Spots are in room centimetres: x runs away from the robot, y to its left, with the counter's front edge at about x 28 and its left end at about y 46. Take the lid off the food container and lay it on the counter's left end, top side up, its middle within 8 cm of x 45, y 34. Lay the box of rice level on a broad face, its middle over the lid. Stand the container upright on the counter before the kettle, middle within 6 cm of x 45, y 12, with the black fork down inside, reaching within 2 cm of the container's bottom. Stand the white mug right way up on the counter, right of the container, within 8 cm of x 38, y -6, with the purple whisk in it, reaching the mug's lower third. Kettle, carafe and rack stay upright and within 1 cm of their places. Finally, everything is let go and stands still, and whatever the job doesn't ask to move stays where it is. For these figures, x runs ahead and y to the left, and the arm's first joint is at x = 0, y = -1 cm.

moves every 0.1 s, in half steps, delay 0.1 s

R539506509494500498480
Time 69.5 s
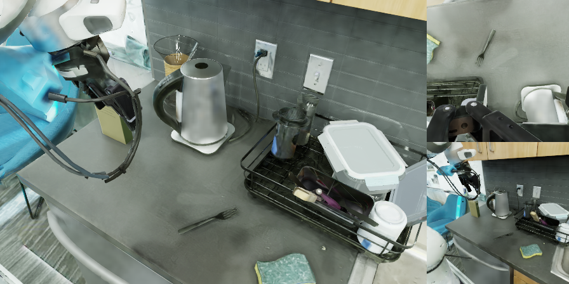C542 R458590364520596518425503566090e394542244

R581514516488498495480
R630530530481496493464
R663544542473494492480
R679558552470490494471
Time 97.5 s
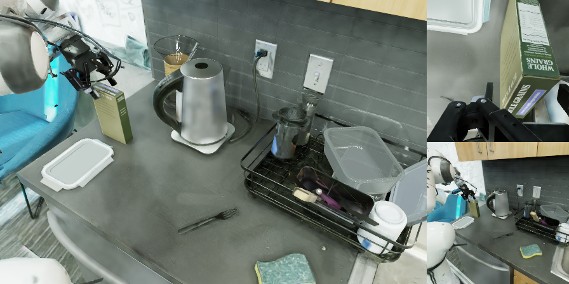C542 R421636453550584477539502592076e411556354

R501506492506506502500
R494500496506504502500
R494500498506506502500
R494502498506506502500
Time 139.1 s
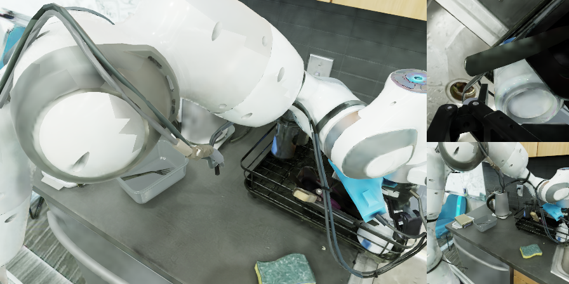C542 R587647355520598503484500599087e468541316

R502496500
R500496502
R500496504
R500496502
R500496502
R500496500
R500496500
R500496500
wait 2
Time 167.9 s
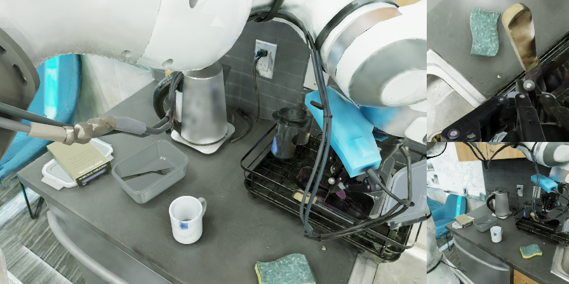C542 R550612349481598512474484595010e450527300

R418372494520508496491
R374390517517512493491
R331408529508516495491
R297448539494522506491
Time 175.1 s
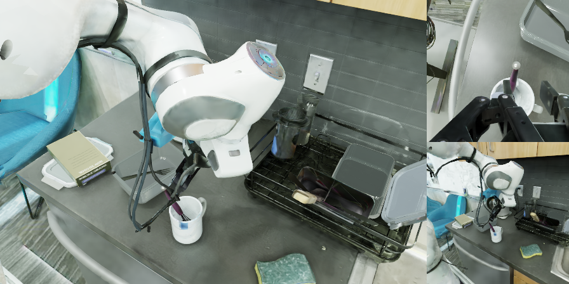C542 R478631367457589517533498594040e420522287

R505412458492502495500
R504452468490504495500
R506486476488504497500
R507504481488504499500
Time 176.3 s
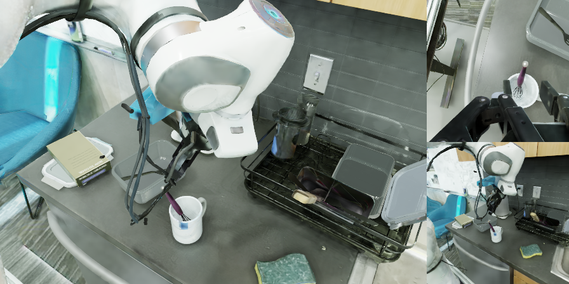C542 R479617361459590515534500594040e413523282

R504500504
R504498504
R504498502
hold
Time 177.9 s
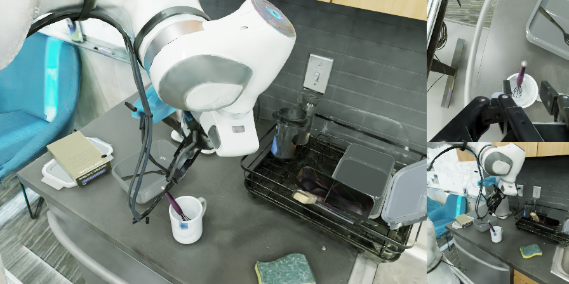C542 R479617361458590515534500594040e414522283

done
